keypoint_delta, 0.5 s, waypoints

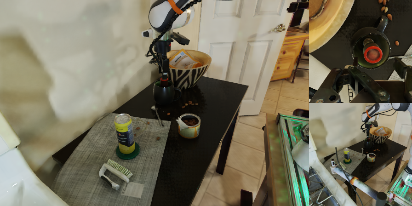R 24 383 827, 0 100 -1, 20 -1 -98, 70. Camera 537, -2 54 84, 100 4 0

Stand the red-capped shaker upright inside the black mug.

R505435498497499521503501484
